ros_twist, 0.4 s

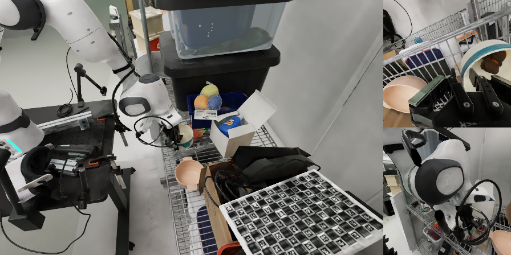R 630 -69 47, 22 -8 -97, 29 96 -2, 33. Camera 613 -675 776, 9 69 -72, 99 -13 0

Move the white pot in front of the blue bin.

twist: {linear: {x: 0.001, y: 0.000, z: 0.000}, angular: {x: -0.01, y: 0.00, z: 0.01}}
gripper: {position: 0.000}
